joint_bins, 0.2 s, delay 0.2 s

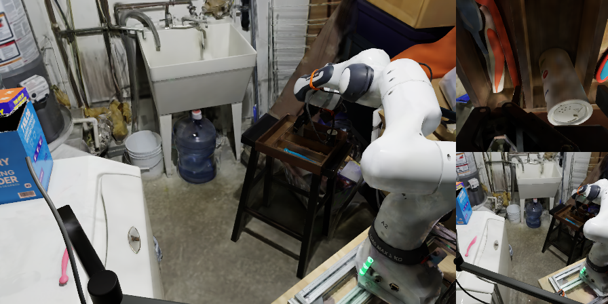R joints -42 75 11 -61 7 147 -57, 680 -420 -164, 31 7 -95, -22 98 0, 76. Camera -196 648 756, 63 -47 -62, -60 -80 0

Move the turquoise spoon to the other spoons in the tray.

122 102 130 92 131 136 124 229
